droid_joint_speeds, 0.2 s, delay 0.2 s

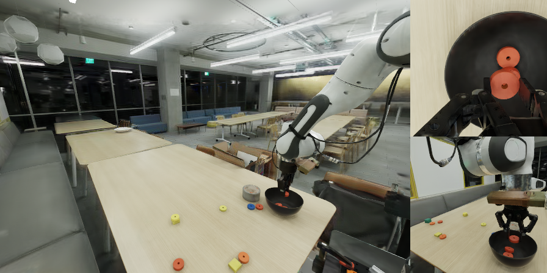R joints -10 5 -16 -145 2 152 -27, 412 -209 88, -1 -1 -100, 4 100 -1, 35. Camera 168 558 547, 70 -68 -24, -70 -72 -1

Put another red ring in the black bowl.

[-0.02, 0.08, 0.04, 0.01, 0.05, 0.06, -0.03, 1.00]
